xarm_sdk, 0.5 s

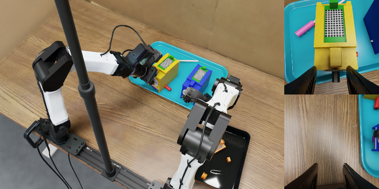R 310 -165 123, -1 52 -86, 100 0 -1, 31. L 406 70 133, 67 -13 -73, -21 -98 -1, 41. Camera -259 -285 1067, 48 29 -83, 51 -86 -1
right.set_servo_cartesian([310.2, -165.3, 122.7, -179.2, -31.1, 89.8])
right.set_gripper_position(294)
left.set_servo_cartesian([406.3, 69.8, 132.8, -179.1, -42.7, -12.5])
left.set_gripper_position(393)

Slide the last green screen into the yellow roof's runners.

right.set_servo_cartesian([310.2, -165.1, 122.8, -179.2, -31.1, 89.8])
right.set_gripper_position(296)
left.set_servo_cartesian([402.9, 64.7, 145.7, -180.1, -44.0, -12.4])
left.set_gripper_position(401)
